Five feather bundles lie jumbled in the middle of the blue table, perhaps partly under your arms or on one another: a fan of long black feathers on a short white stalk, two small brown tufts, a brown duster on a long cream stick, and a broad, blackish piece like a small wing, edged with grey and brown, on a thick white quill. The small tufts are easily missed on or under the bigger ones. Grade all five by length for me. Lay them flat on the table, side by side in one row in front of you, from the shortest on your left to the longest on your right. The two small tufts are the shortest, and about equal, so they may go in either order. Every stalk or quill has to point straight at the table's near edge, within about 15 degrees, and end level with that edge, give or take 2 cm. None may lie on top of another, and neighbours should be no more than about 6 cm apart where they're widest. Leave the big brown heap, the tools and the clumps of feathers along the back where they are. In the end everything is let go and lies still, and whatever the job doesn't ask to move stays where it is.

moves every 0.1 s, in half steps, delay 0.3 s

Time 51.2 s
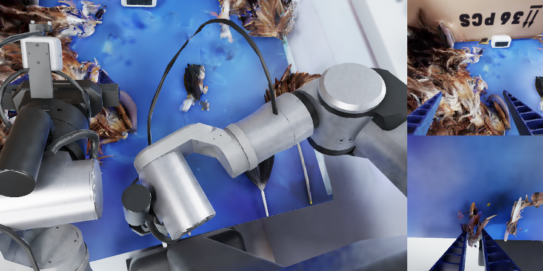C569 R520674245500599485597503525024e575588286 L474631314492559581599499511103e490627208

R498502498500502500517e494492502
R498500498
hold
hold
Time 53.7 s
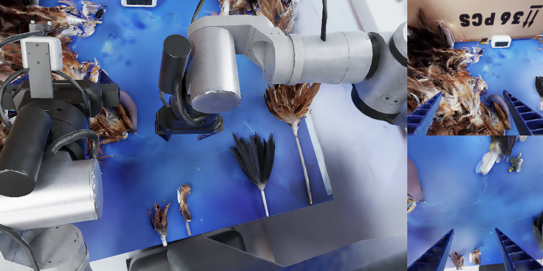C569 R531664293500600493600500508068e592577298 L474631314492559581599499511103e490627208

R514494573504508500500
R514496573504508500500
R512496569504508500500e496504498
R509496559504508502500e494506498
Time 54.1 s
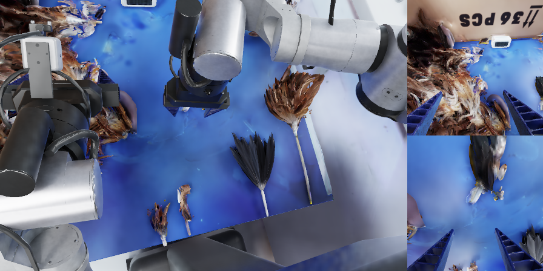C569 R534663308501600496600499503068e593576299 L474631314492559581599499511103e490627208

R508498543502506502500
R508498537502504500500
R504498530
R499496520500504500500
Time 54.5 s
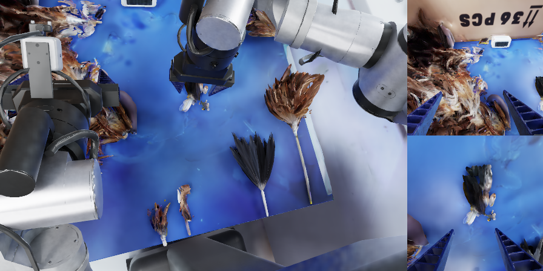C569 R537663320500600498600500498068e592576299 L474631314492559581599499511103e490627208

R499496518
R499496516
R501498516502502502500
R501498512
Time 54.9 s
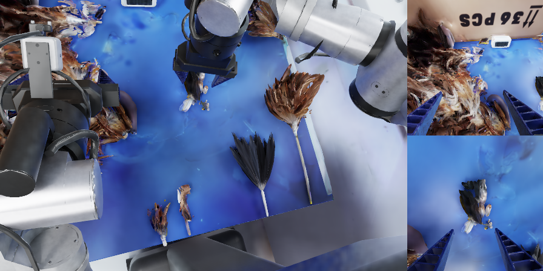C569 R538663326501600499600499496068e591576298 L474631314492559581599499511103e490627208

R501498514
R501498514
R499498512
R496496508
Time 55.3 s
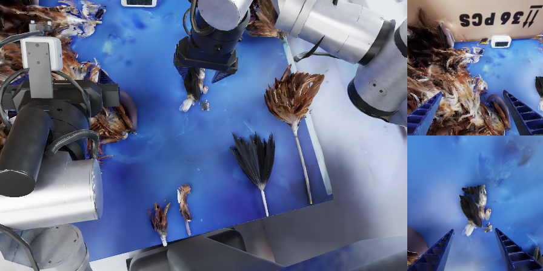C569 R539663328500600499600500495068e590576298 L474631314492559581599499511103e490627208

R496496504
R494496502
R496498502
R496498500
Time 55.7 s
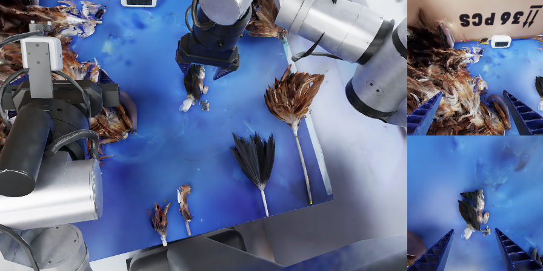C569 R540663330500600499600499494068e589575298 L474631314492559581599499511103e490627208

R496498500
hold
hold
hold
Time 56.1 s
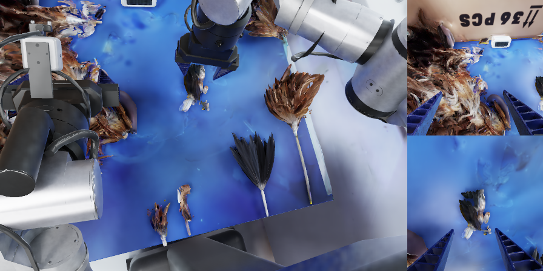C569 R539663330500600499600500495068e589575298 L474631314492559581599499511103e490627208

hold
R500510502
R500522502
R500542502502500498500
R504558502
R504554500
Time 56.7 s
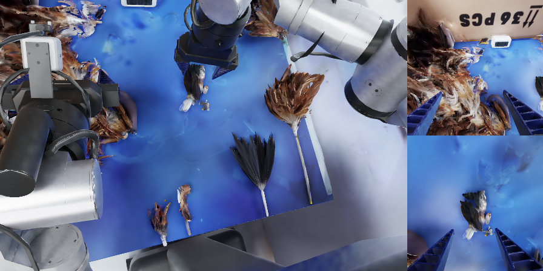C569 R539663331500600500600500494068e589575298 L474631314492559581599499511103e490627208

R506542500
R504526500
R504518498
R502510500500500500460
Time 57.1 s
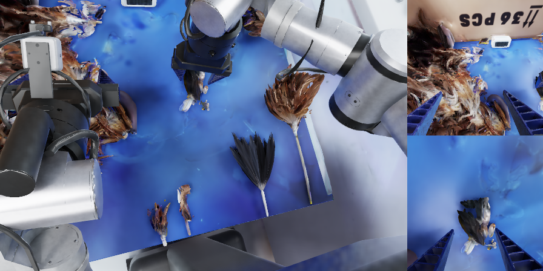C569 R538673331500600501600500494068e584580295 L474631314492559581599499511103e490627208

R500506498500498500460
R500502498500498500460
R500502498500498500460
R502502498500500500460
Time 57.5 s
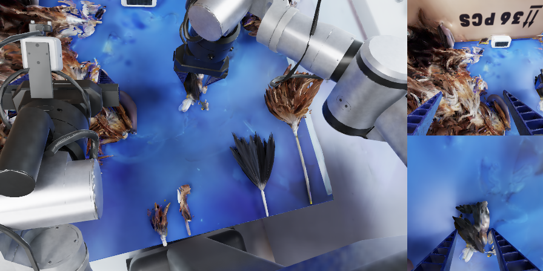C569 R539676331500600501600500494056e582581293 L474631314492559581599499511103e490627208

R504502500500500500460
R502474500
R500446500
R498430500
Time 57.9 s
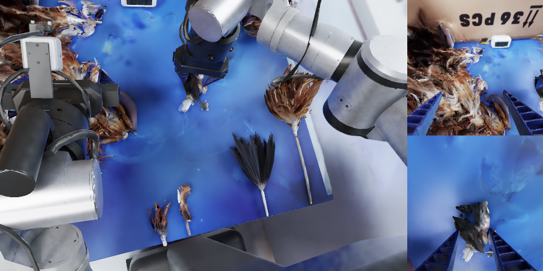C569 R539676331500600501600500494050e583581294 L474631314492559581599499511103e490627208

R494430498
R496458498
R496484500
hold
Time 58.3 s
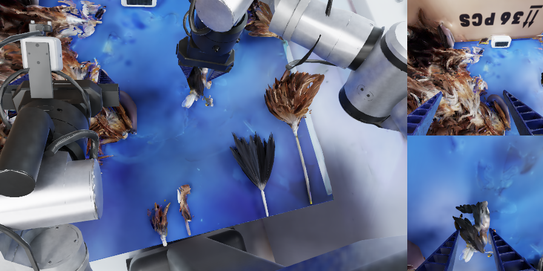C569 R539666331500600501600500494050e588577297 L474631314492559581599499511103e490627208

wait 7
R503500480500496500490
R506502460500492500490
R511506441500486498490
R512506429500482498490
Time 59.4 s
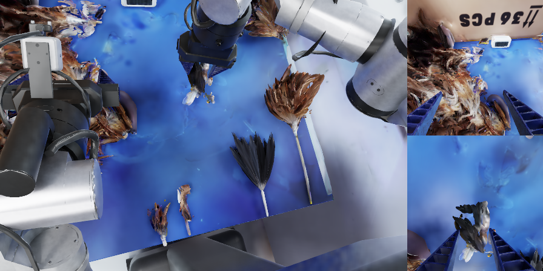C569 R539662330499600501600501495050e590575298 L474631314492559581599499511103e490627208

R512506425500482500490
R509506454498488500490
R509506454498488500490
R511504441500486500490
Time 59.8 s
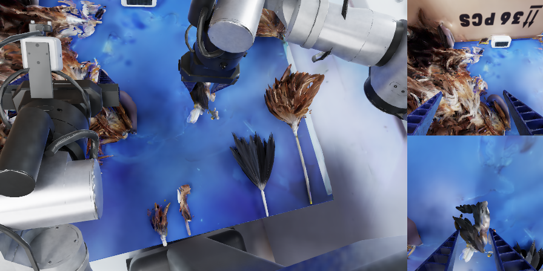C569 R540662319500600501600500504050e598576300 L474631314492559581599499511103e490627208

R514506425500484500490e528522496
R511506453500490500490e516520495
R507504450498490500490
R509502442500486500490
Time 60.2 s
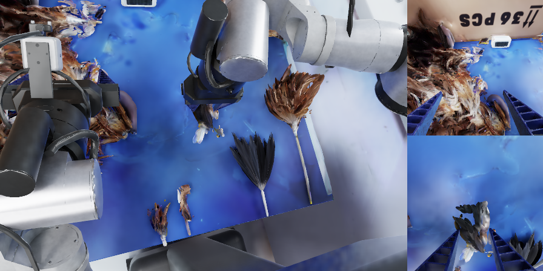C569 R542663310499600501599500511050e602576300 L474631314492559581599499511103e490627208

R512506425500482500490
R511506455500490500490
R511504453500490500490
R513504441500486498490
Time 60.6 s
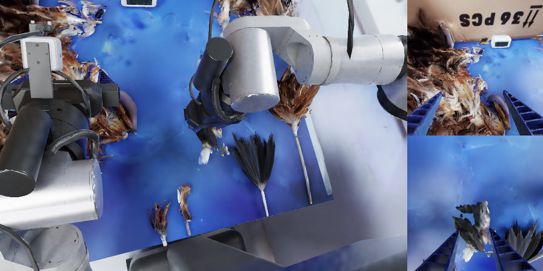C569 R544663296499600500598500522050e606579300 L474631314492559581599499511103e490627208

R514506423498482498490e501526490
R507504452500490500490e502524492
R507504450500490502490
R509504440500486500490
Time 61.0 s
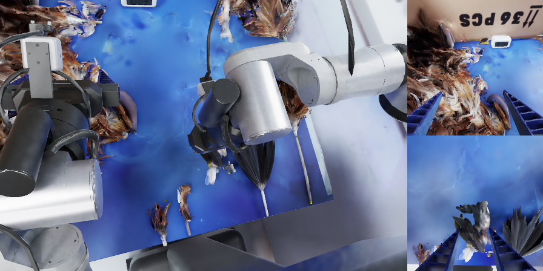C569 R546664285500600501595500530050e607581299 L474631314492559581599499511103e490627208

R512506423498482500490
R507502452500488500490
R509512456500490500490
R509520454500490500490
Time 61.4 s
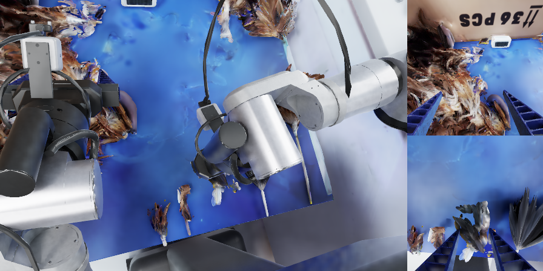C569 R548664274500600501592500538049e606584298 L474631314492559581599499511103e490627208

R509520448498490500490
R506512470498494500490
R503518484
R500526494
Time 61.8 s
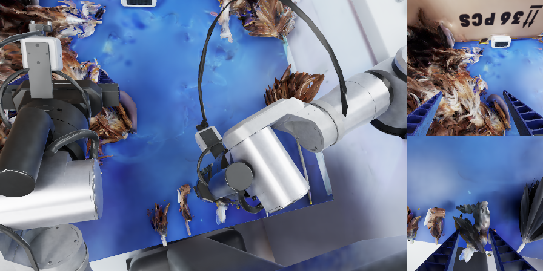C569 R549666266500600501589500545049e605587296 L474631314492559581599499511103e490627208

R500526494
R502522496
R500518496
R500514496
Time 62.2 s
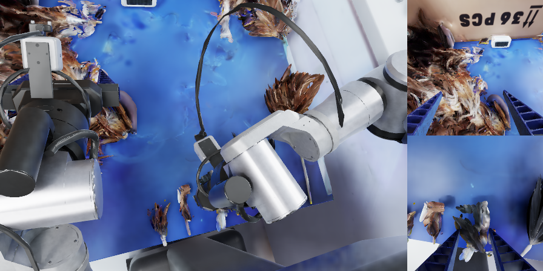C569 R550670262500600500588500547049e604590295 L474631314492559581599499511103e490627208

R500510496
R500512498
R500514498
R500512498
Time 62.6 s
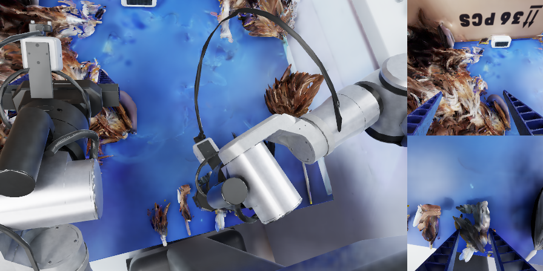C569 R550673261500600500588500547049e604591294 L474631314492559581599499511103e490627208

R498508498500498500521
R498504498500498500521
R498504498500500500518
R500502498
